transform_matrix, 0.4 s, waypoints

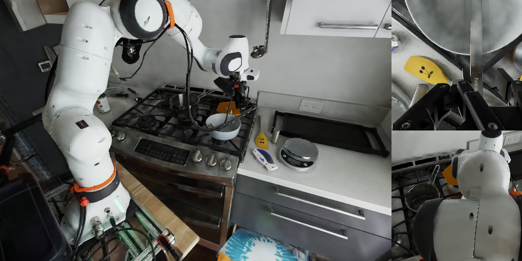R 691 -91 167, 15 -7 -99, 46 89 0, 38. Camera -77 -520 656, 58 56 -59, 68 -73 -2
matrix: -0.874 0.464 0.146 0.691 0.459 0.886 -0.072 -0.091 -0.162 0.004 -0.987 0.167; gripper: 0.038

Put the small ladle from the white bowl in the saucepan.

matrix: -0.875 0.450 0.182 0.717 0.440 0.893 -0.092 -0.105 -0.204 -0.001 -0.979 0.128
